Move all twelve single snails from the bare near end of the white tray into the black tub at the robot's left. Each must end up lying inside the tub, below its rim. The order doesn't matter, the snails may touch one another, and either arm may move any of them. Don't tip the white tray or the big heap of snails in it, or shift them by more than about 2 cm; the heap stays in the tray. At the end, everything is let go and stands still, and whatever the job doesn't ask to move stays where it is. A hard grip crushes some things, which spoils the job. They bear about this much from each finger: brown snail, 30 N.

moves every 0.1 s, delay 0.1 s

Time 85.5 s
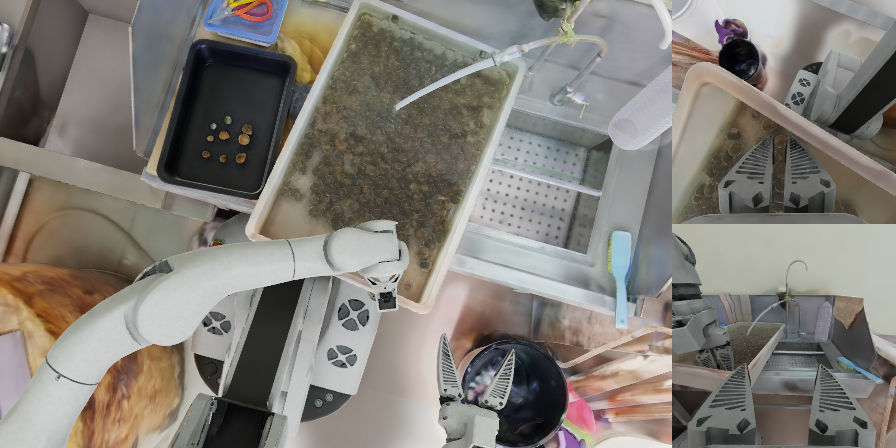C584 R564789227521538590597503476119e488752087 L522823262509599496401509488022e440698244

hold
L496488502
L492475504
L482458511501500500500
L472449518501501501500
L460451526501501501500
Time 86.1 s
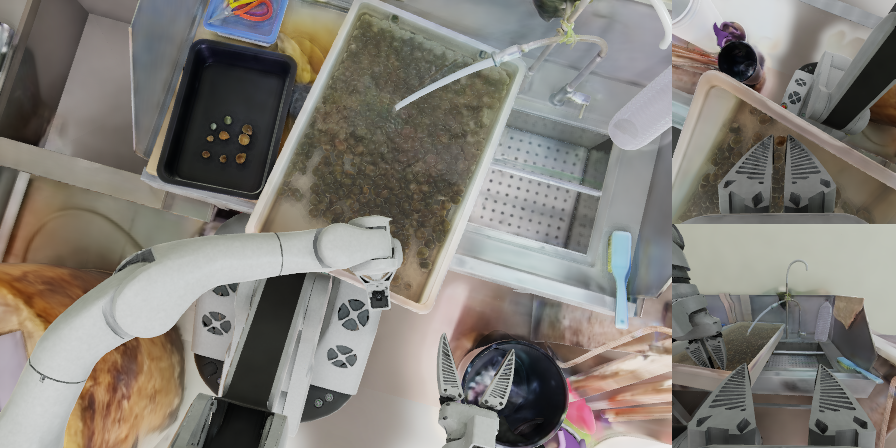C584 R564789227521538590597503476119e488752087 L512808267507600497401507491022e431688248

L453459528501502500500
L446471531502502500500
L443481533502502501500
L441488534502502501500
L441492533502502501500
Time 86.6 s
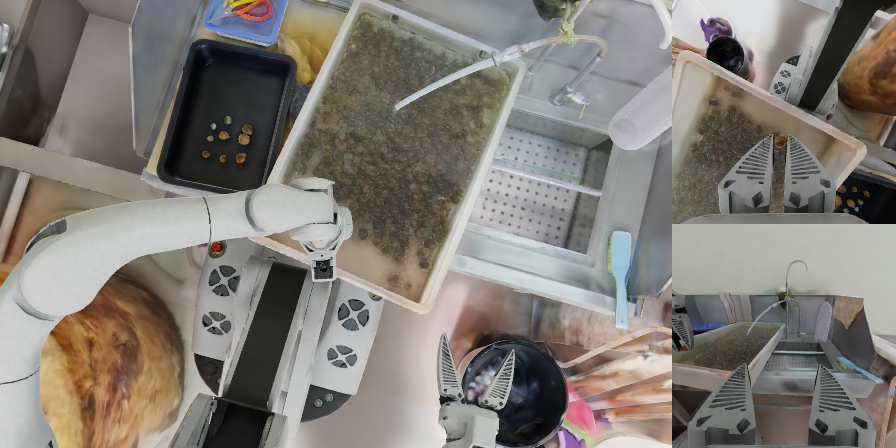C584 R564789227521538590597503476119e488752087 L484799282505600499400505495022e410675255

L442495533501502500500
L443497532501502500500
L442501532501502500500
L442503531501502500500
L443506531502502501500
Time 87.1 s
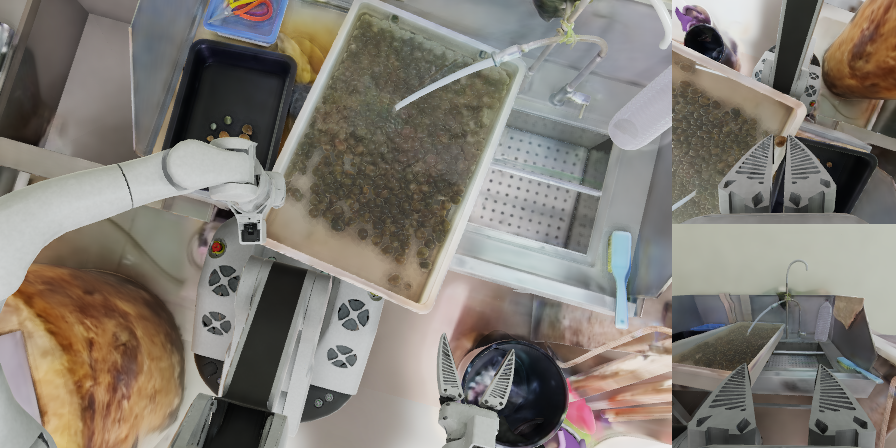C584 R564789227521538590597503476119e488752087 L456800297503600501400503499022e393674258

L444508531502503501500
L446516530
L446523530501501500500
L454537524500501501500
L463546520500502501500
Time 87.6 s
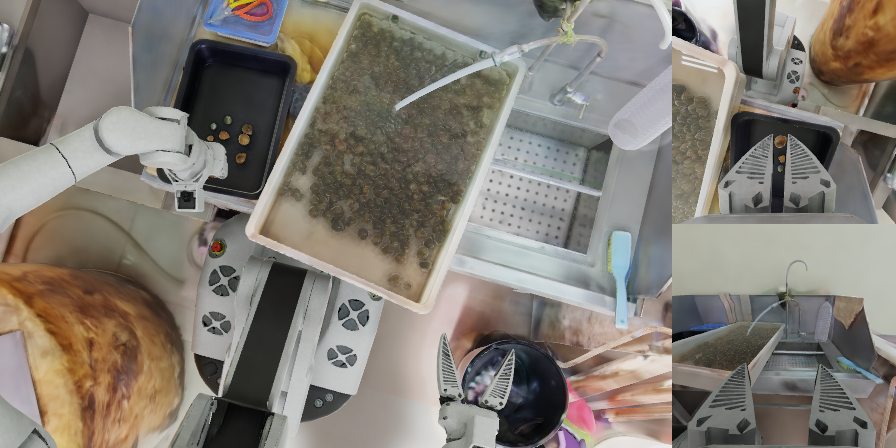C584 R564789227521538590597503476119e488752087 L428812315501600506400501504022e382681261

L476544511e494533509
L485538504e495529507
L493523498
L498508497
hold
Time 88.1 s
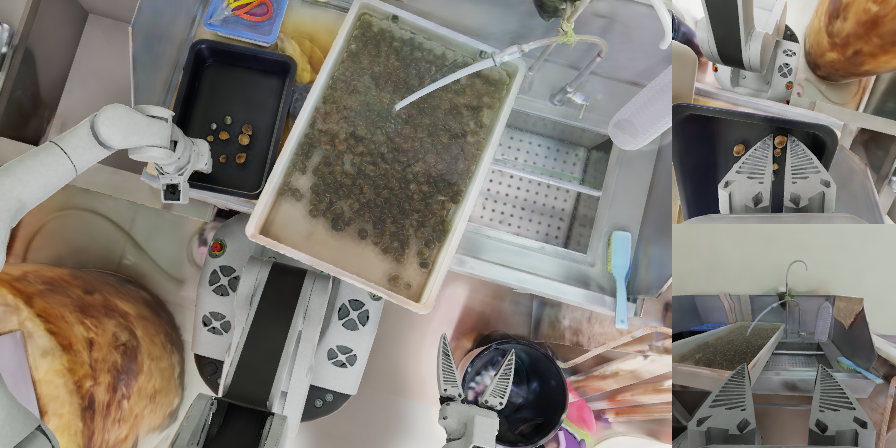C584 R564789227521538590597503476119e488752087 L422824317500600505400500505022e380690263

hold
hold
hold
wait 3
L500499500500500500514
L500498500500500500512
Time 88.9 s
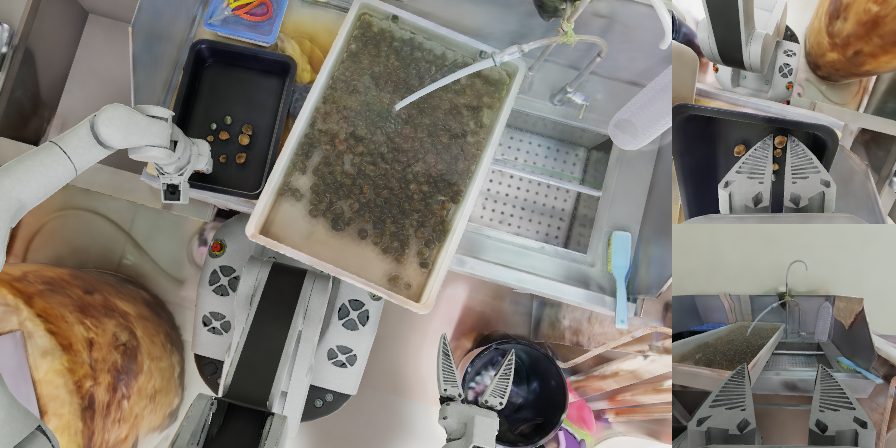C584 R564789227521538590597503476119e488752087 L423824317501600505400500505027e380689263

L505487498500500500507
L510476495
L524461489501503499500
L535452485501505498500
L547457481501505498500
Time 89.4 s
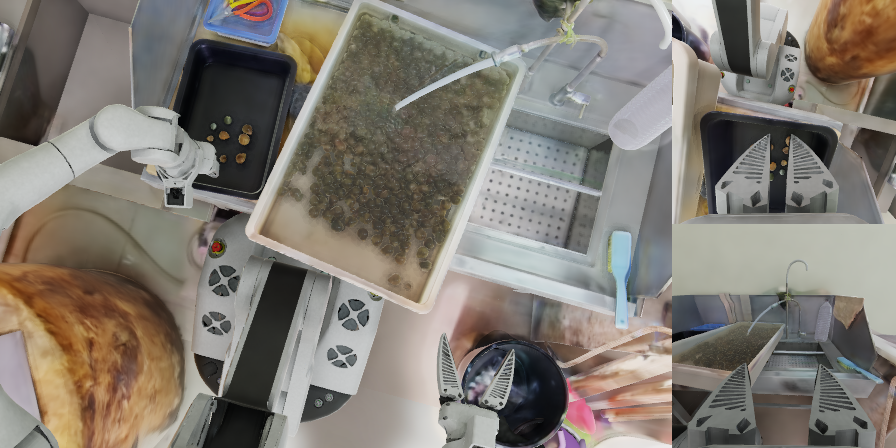C584 R564789227521538590597503476119e488752087 L433809310502600504400502510032e382683261

L554466478501505499500
L559477475501506499500e522490499
L561484474501507498500e526495499
L560493470499507499500
L561496470500506499500
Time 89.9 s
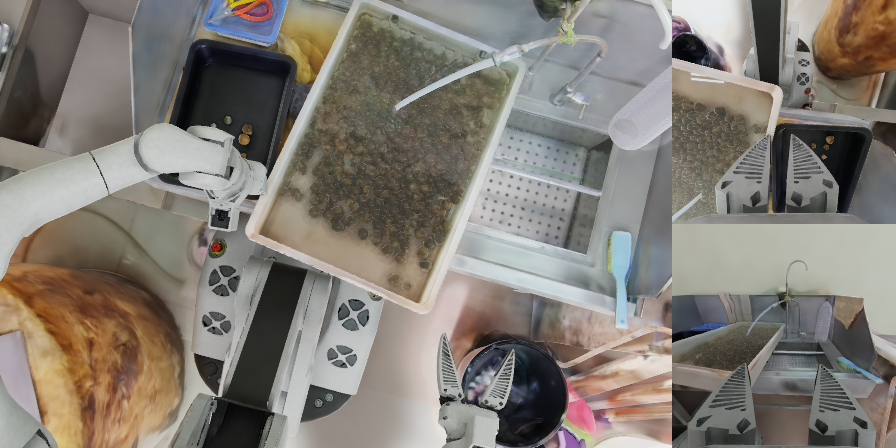C584 R564789227521538590597503476119e488752087 L464799297506600504402505521032e394677259

L562499471500506499500
L562501471500506499500
L562505470500506499500
L562507470500506499500
L562511470500506500500
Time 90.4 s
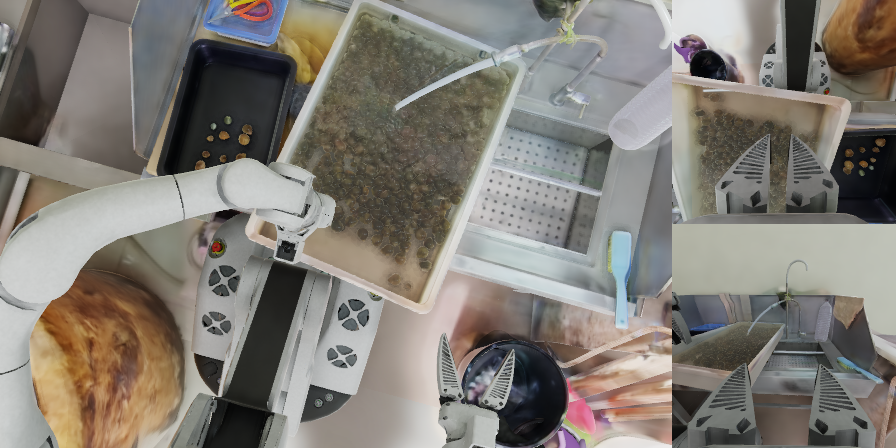C584 R564789227521538590597503476119e488752087 L492799284510599504405508530032e413681256

L562514469500506500500
L560517467499507499500
L559518467499508498500
L546516475500506499500
L534514479
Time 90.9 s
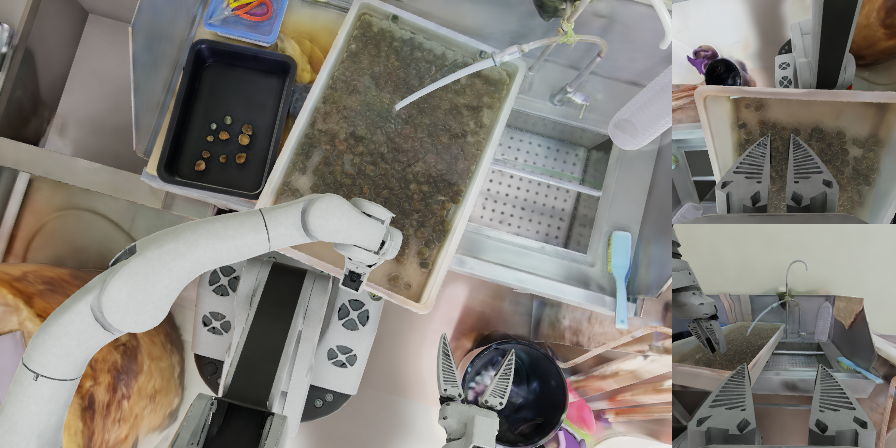C584 R564789227521538590597503476119e488752087 L523806271513599503409511540032e437692246

L517508488
L506504494e510508490
Le504504496
hold
L499501498
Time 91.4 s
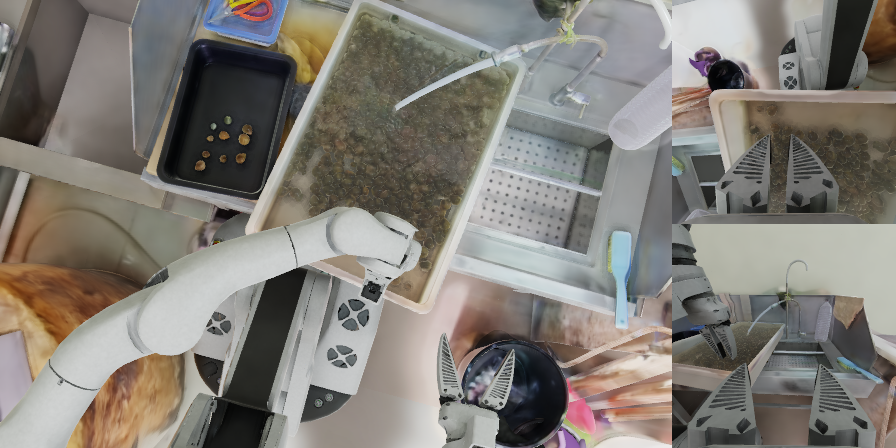C584 R564789227521538590597503476119e488752087 L526808268513599503409511541032e443696240

hold
hold
hold
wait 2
L500502496
L501504490
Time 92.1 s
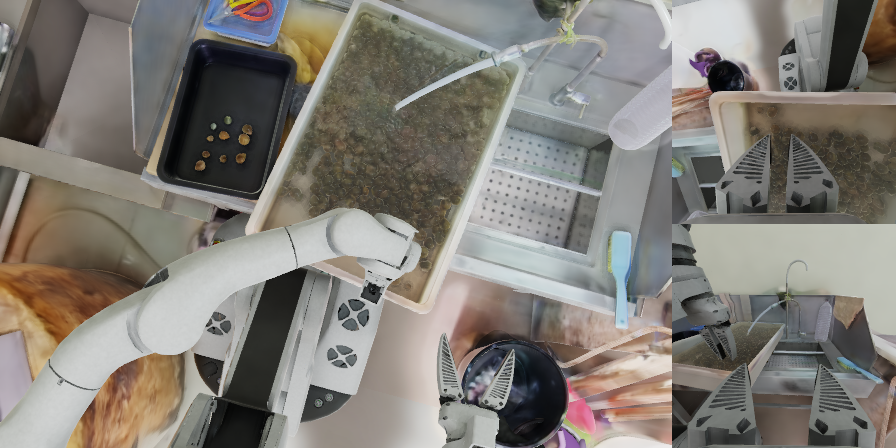C584 R564789227521538590597503476119e488752087 L525808268512599503409510540032e443696241

L502507483
L502508480
L503514480
L504520481
L504524488
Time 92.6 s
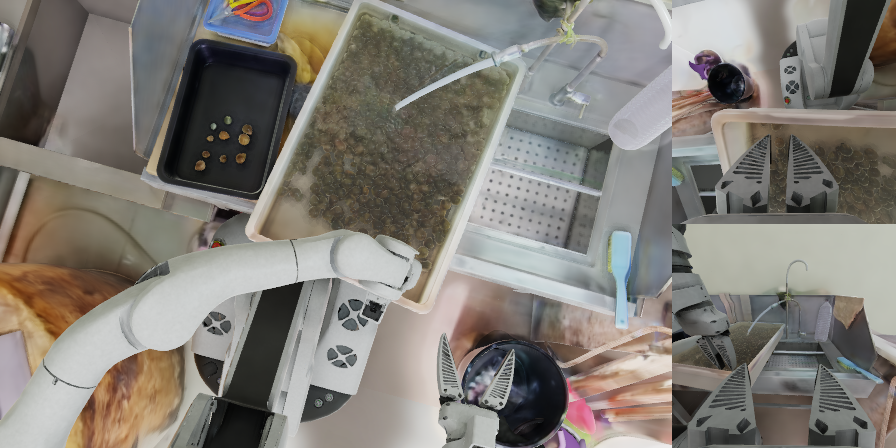C584 R564789227521538590597503476119e488752087 L526814259512599502409510540032e442696242

L503525494
L503521498
L503518497e504519498
L502511497499501500495e502514500
L499506495499501501495
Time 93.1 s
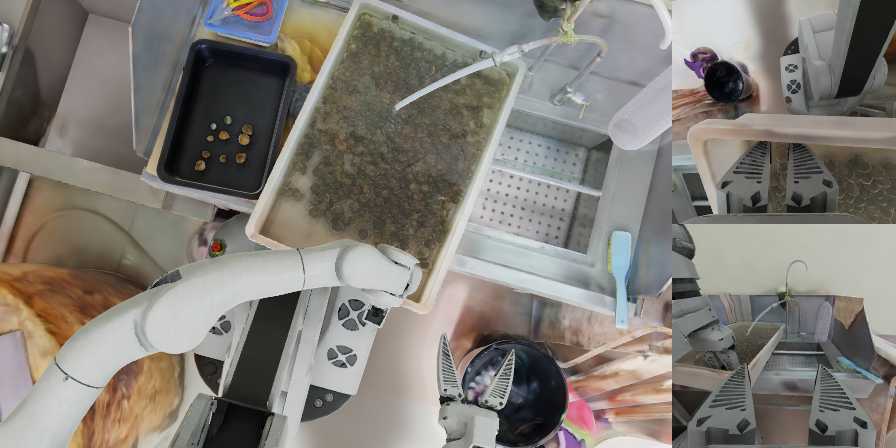C584 R564789227521538590597503476119e488752087 L528823258512599502409510540031e444701240

L500502498500501500495
L501501498500501500495
L501500499500500500495
L500500499500501500495
L500500499500501500495
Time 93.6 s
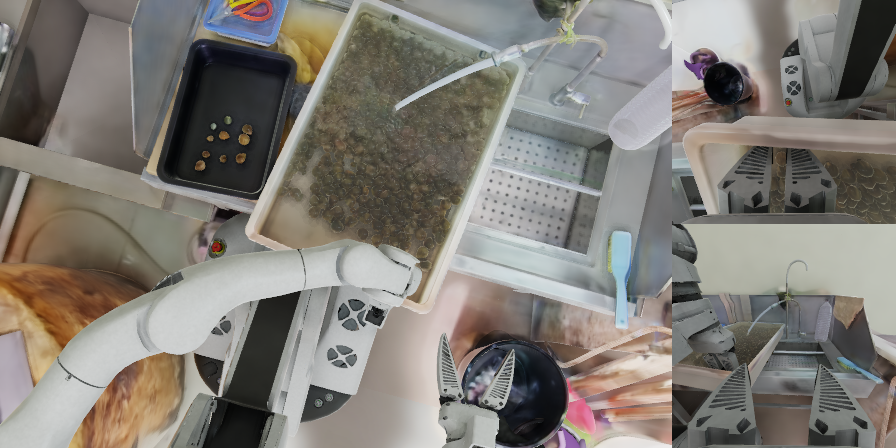C584 R564789227521538590597503476119e488752087 L528823257512599502409510540025e444703240

L500500500500500500495
L501500499500500500509
hold
hold
hold
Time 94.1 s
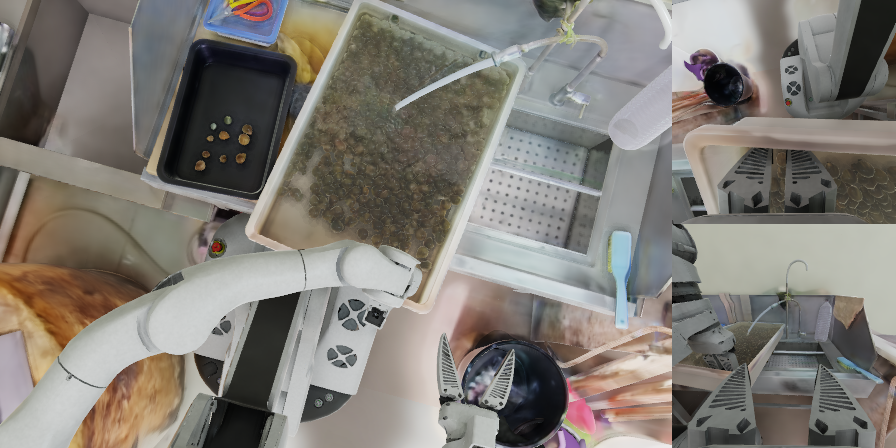C584 R564789227521538590597503476119e488752087 L528823257512599502409510540025e443701241

hold
L495488502
L491475503
L480459512
L469449518500498501500
L458453528501497501500
L452461532501497501500
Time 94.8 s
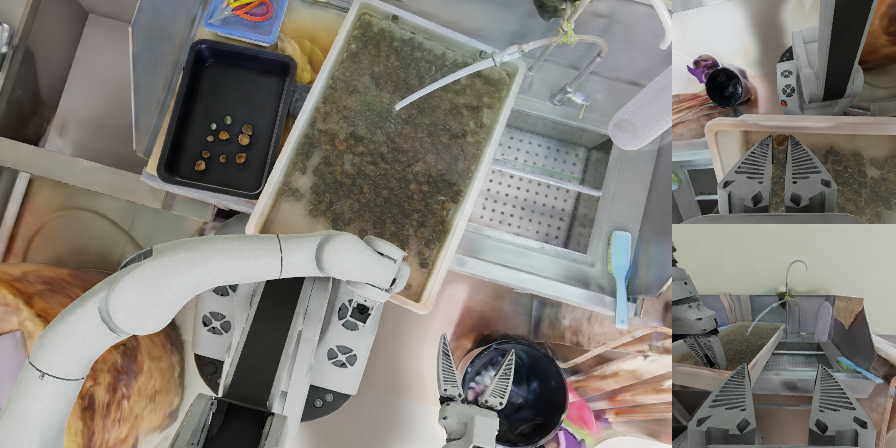C584 R564789227521538590597503476119e488752087 L516806262511599502409509541025e431689249

L445472535501497501500
L442480537501497501500
L440487537500497502500
L441491538500497502500e461481506
L440495538e463484504
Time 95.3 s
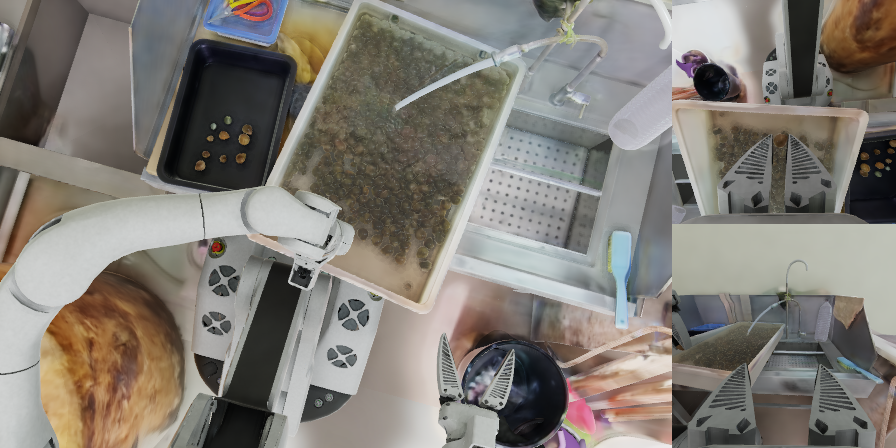C584 R564789227521538590597503476119e488752087 L484797281507600503407505536025e407678257

L443493537501498501500
L442497537
L443501536500498501500
L442506535500497501500
L442510536500497501500
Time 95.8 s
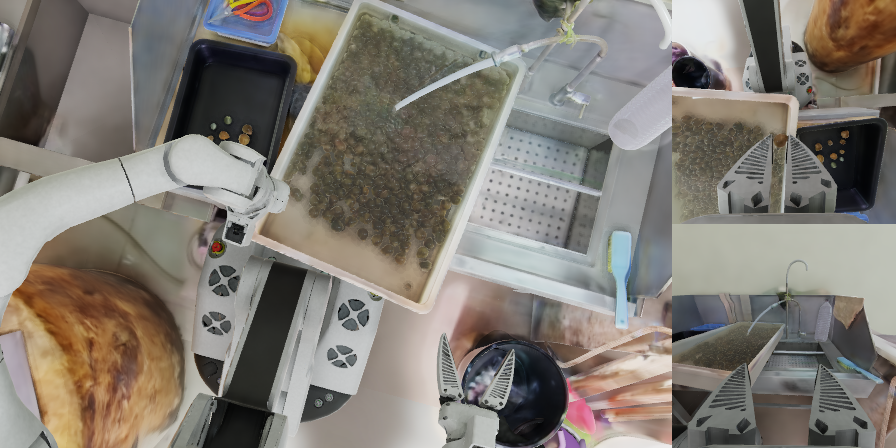C584 R564789227521538590597503476119e488752087 L458798298504600505406503534025e393677260

L445521533500498501500
L448531530500498502500
L458543523499498502500
L466552518499497501500
L478548509e498533508
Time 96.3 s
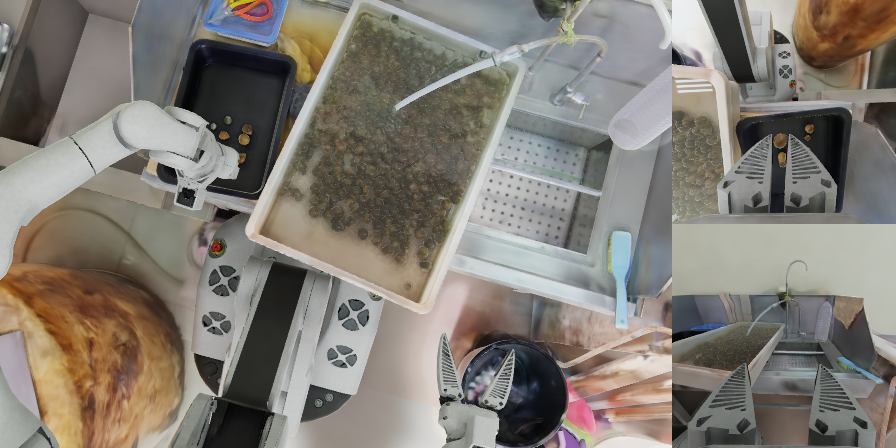C584 R564789227521538590597503476119e488752087 L436814314502600506405500531025e385685262

L486539504
L495522499
L498508497
L501501498
hold
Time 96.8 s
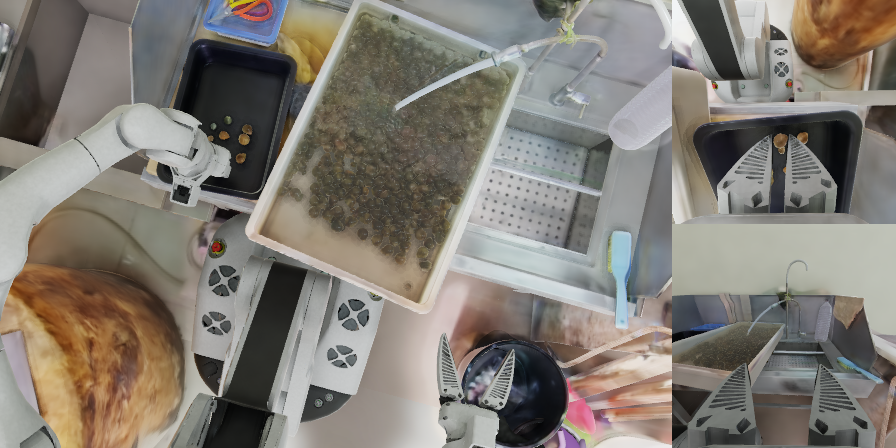C584 R564789227521538590597503476119e488752087 L432824315502600505405500530025e385693264

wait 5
L500499500500500500514
L500498500500500500511
L504487497500500500506
L508475495
L519459491500501499500
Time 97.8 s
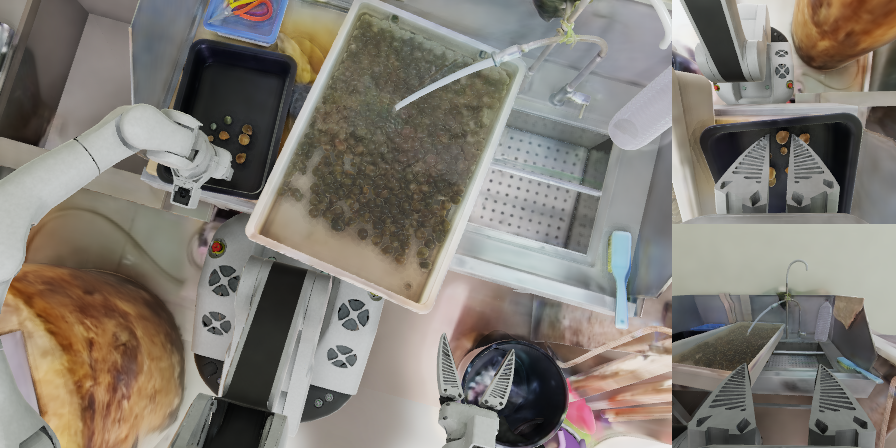C584 R564789227521538590597503476119e488752087 L434820313501600504405500530035e385690264

L528449487500502498500
L542453482501502498500
L550462478501501498500
L557476474501502497500e520488497
L560486474501502497500
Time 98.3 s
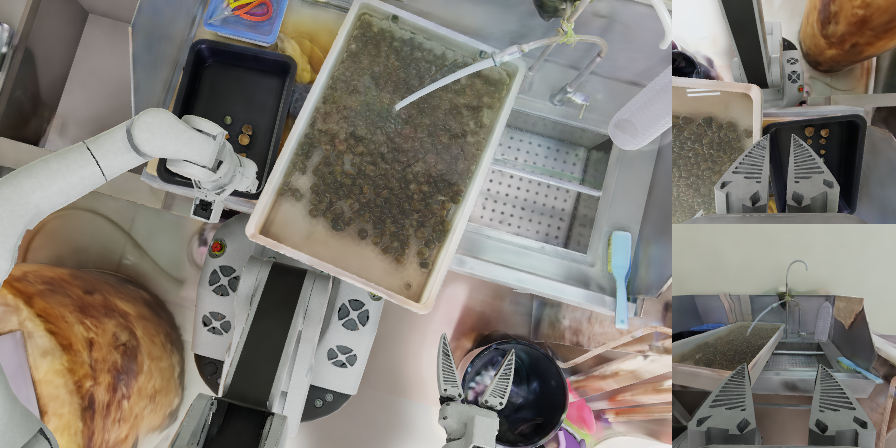C584 R564789227521538590597503476119e488752087 L455801302506600504406504533035e390681261

L561496470500502498500
L560502469499502499500
L560506469499502498486
L561507470500502498486
L562508468499502498493
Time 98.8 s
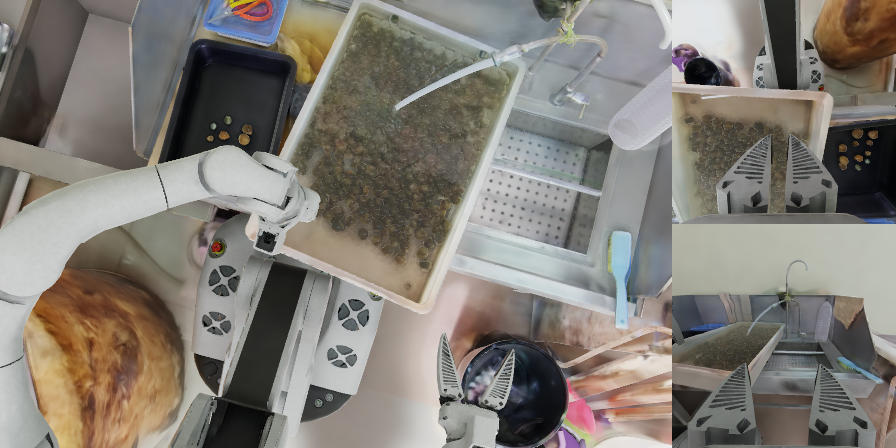C584 R564789227521538590597503476119e488752087 L485801287510599503407508537020e407682259

L562509468
L560511468499501498500
L561512467
L560513467499502498500
L559514467499503497500
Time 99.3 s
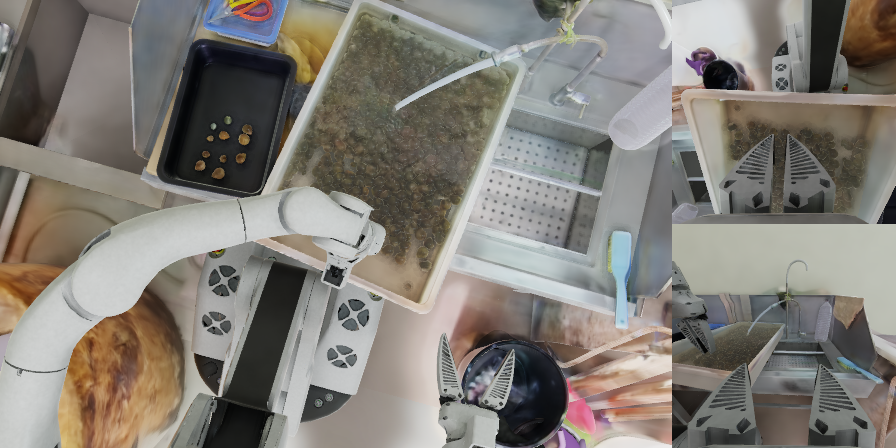C584 R564789227521538590597503476119e488752087 L518806271514599501409513539020e431691249

L546512472
L535510479
L518506488
L506503493
hold
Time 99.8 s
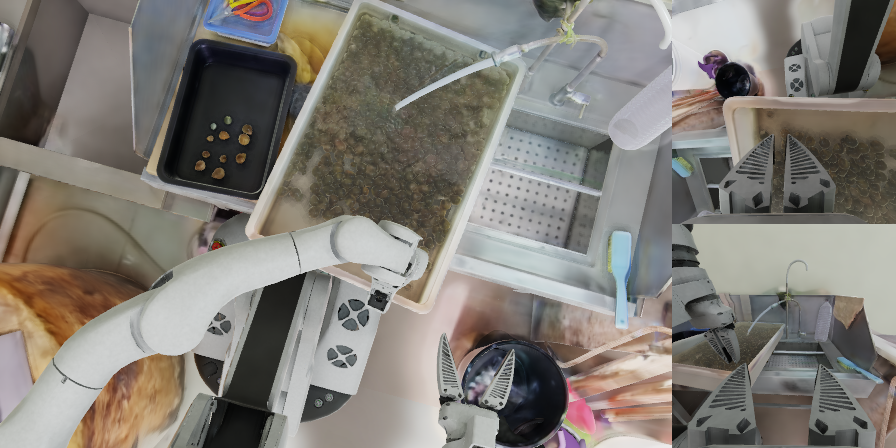C584 R564789227521538590597503476119e488752087 L530809263516599500410514540020e444698240

hold
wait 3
L502503494
L504506487
L506510480
L508513477
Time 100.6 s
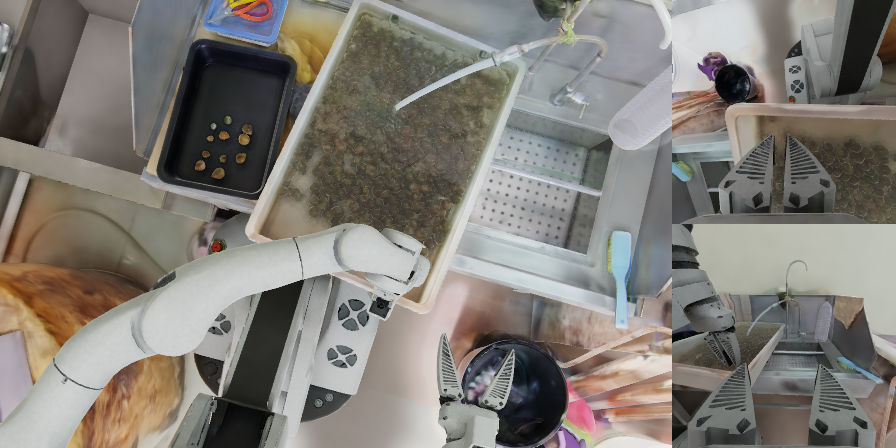C584 R564789227521538590597503476119e488752087 L531811258515599500410514541020e445699239

L507520484
L507527489
L505525495
L504521497
L502512498
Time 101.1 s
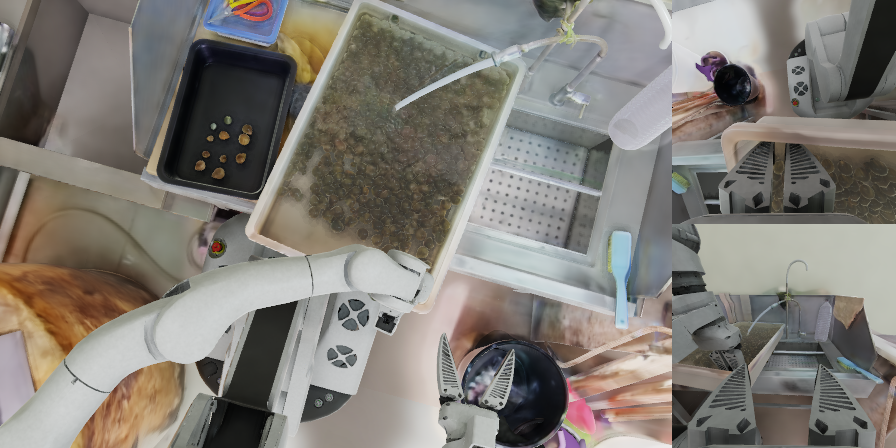C584 R564789227521538590597503476119e488752087 L534822254515599501409514540020e447703237

L500505498
hold
hold
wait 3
L501501501
L501502500
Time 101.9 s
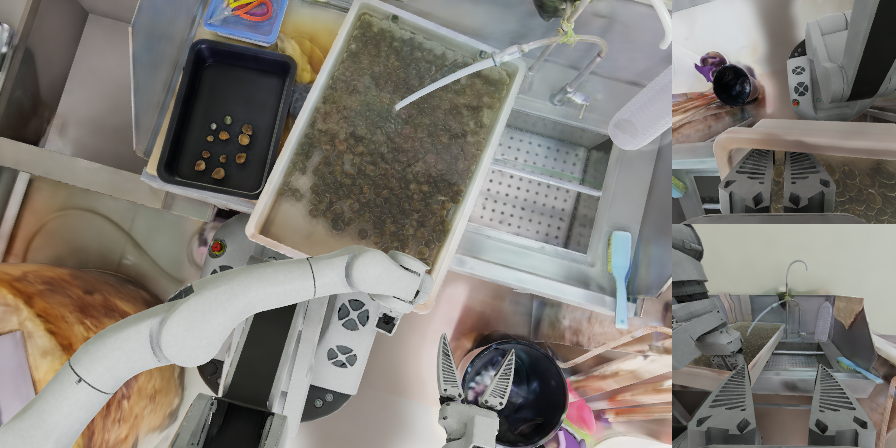C584 R564789227521538590597503476119e488752087 L534823254515599501410514540020e448705236

L501503498
L501503499
L500503498
L500503498
L500500500
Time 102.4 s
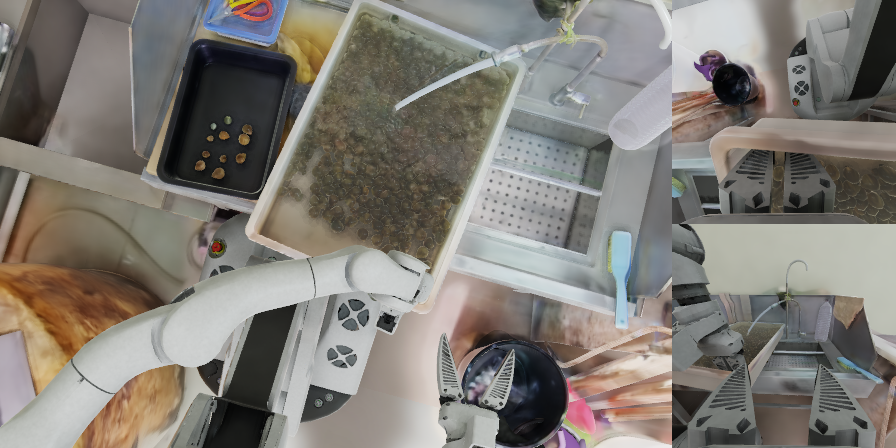C584 R564789227521538590597503476119e488752087 L535824254516599501410514540020e448707236

hold
hold
hold
hold
hold
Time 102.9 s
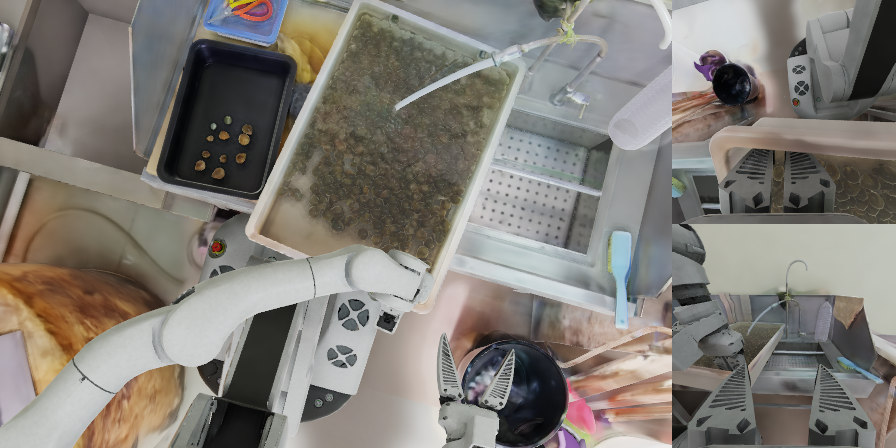C584 R564789227521538590597503476119e488752087 L535824254516599501410514540020e448707236

L500501499501501500489
L500501499501501500489
L501500499500500500494
hold
hold
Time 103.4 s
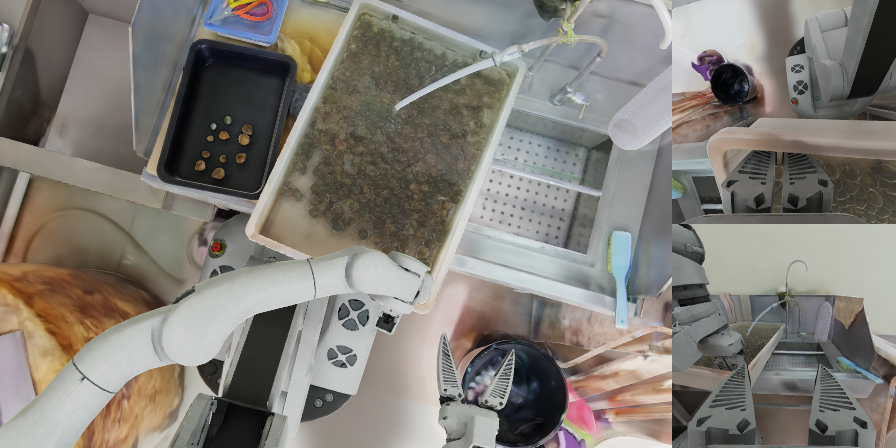C584 R564789227521538590597503476119e488752087 L535824254515599502410513541012e447707236

hold
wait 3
L498487499
L496474499
L482463513
L468461524
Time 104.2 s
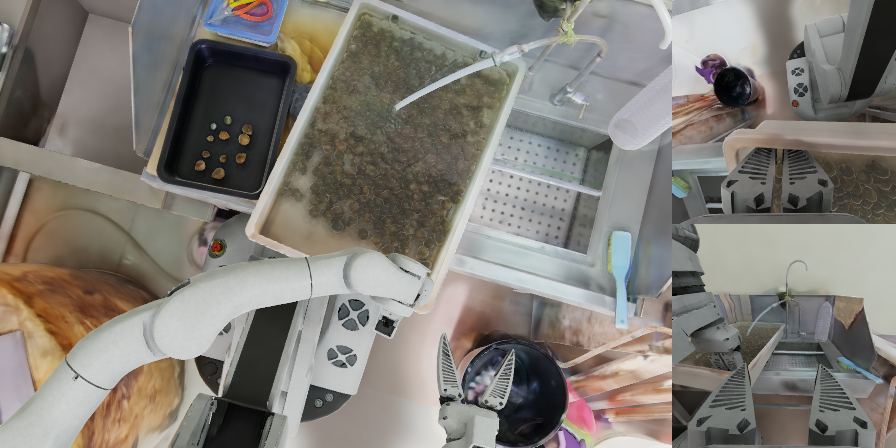C584 R564789227521538590597503476119e488752087 L532816253515599500410514542012e442702242

L453467536502497501500
L446475541502496502500
L443480542501496503500
L441483542501497503500
L441484541501498502500e458473512
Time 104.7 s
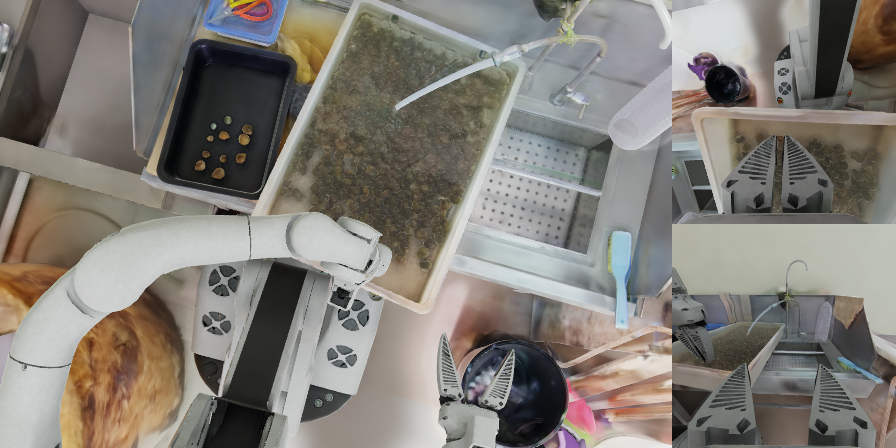C584 R564789227521538590597503476119e488752087 L503804271511599502408509539012e418688256

L441484540501497502500e460472508
L445481541502497501500
L444484539502498501500
L441489541502498502500
L441492541501497503500
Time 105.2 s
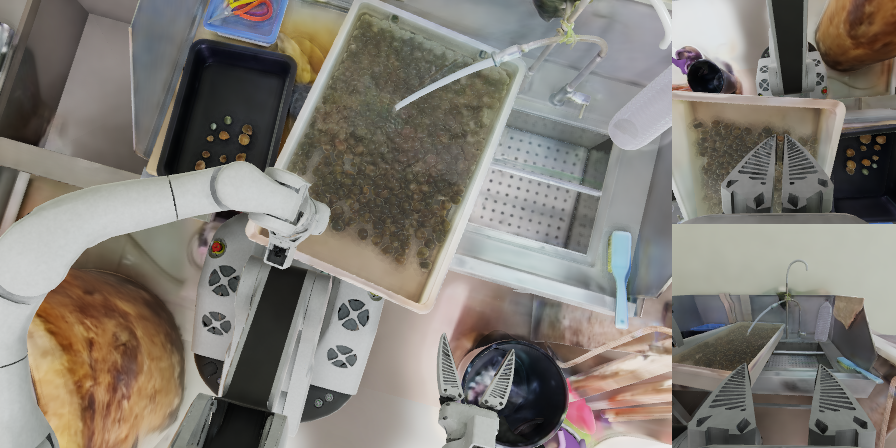C584 R564789227521538590597503476119e488752087 L478799288508600503407506536012e402681260

L442499540501497503500e474494500
L441504541502498502500e476497500
L448516538502499501500
L453530535501498502500
L462547525500497502500
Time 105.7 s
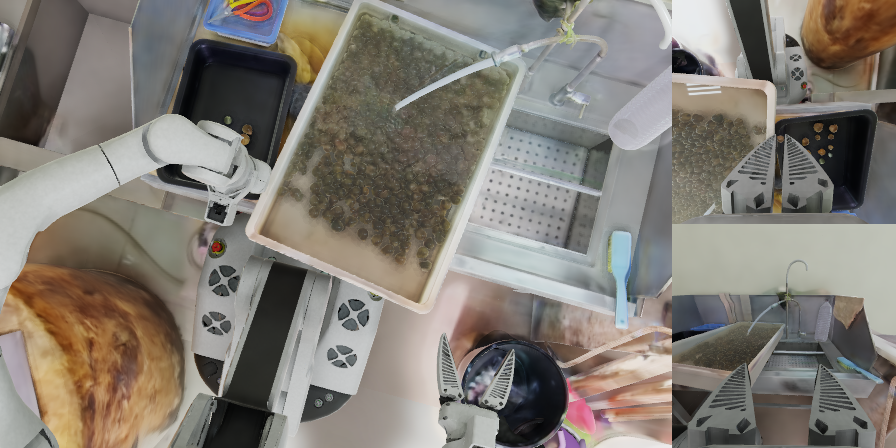C584 R564789227521538590597503476119e488752087 L449807309504600506405502532012e391685262

L470556519500498502500
L481549511
L488539506
L494521502
L497508500e499509501
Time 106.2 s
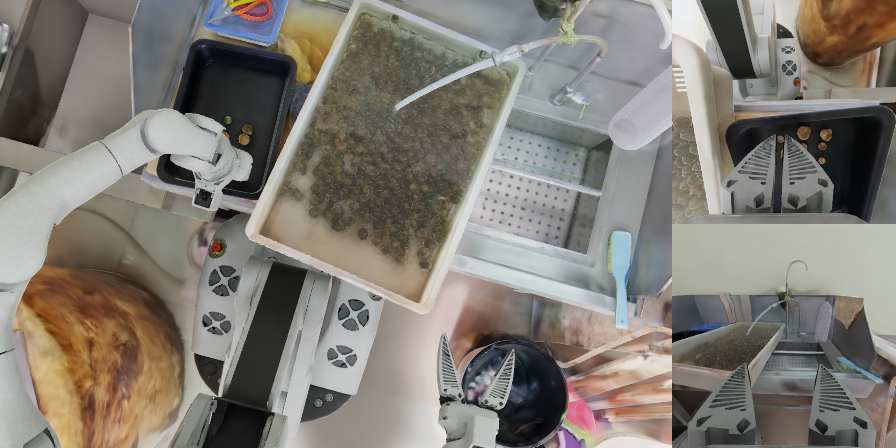C584 R564789227521538590597503476119e488752087 L443825313503600505405501531012e391694265

L498502501e498505501
L496502501
L497501502
L498500502
L498500501
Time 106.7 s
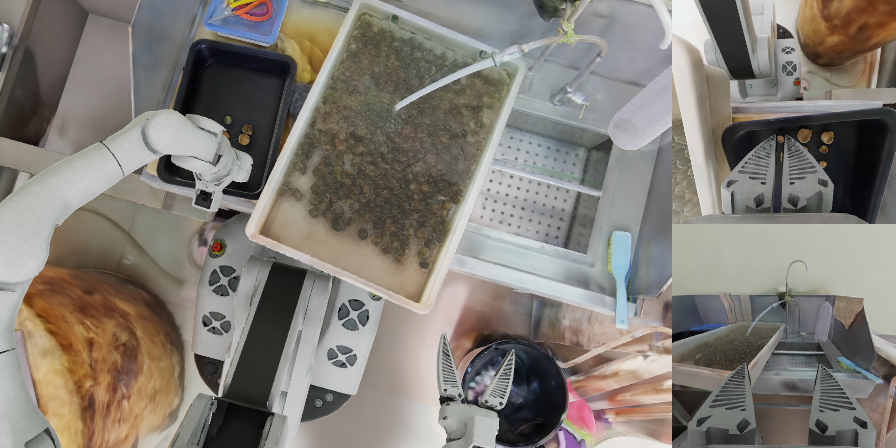C584 R564789227521538590597503476119e488752087 L443825313503600505405501531012e391696265

hold
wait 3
L500499501500500500512
L500498500500500500512
L500486499500500500508
L500474499
